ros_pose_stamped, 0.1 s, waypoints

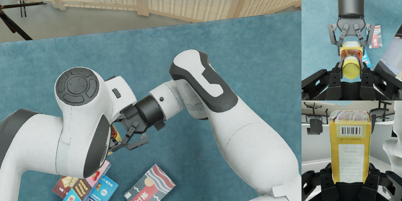R 451 63 301, -44 90 1, -90 -44 0, 55. L 451 63 405, 0 0 -100, -90 -43 0, 29. Camera 241 -27 1341, 27 -3 -96, -12 -99 0
right_pose: {position: {x: 0.4514, y: 0.0631, z: 0.3012}, orientation: {x: -0.597, y: 0.373, z: 0.601, w: 0.379}}
right_gripper: {position: 0.0549}
left_pose: {position: {x: 0.4513, y: 0.0633, z: 0.4047}, orientation: {x: 0.847, y: -0.532, z: 0.000, w: 0.002}}
left_gripper: {position: 0.0286}

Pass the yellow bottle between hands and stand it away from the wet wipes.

right_pose: {position: {x: 0.4535, y: 0.0607, z: 0.2995}, orientation: {x: -0.599, y: 0.378, z: 0.598, w: 0.376}}
right_gripper: {position: 0.0850}
left_pose: {position: {x: 0.4528, y: 0.0632, z: 0.4075}, orientation: {x: 0.846, y: -0.534, z: 0.001, w: 0.001}}
left_gripper: {position: 0.0000}
